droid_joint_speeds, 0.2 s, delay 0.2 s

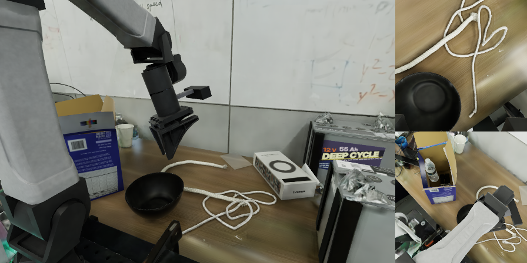R joints 3 91 66 -56 13 36, 275 3 211, 16 -21 -96, -57 -82 9, 37. Camera -77 -262 419, 84 42 -34, 44 -90 -2

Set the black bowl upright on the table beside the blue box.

done
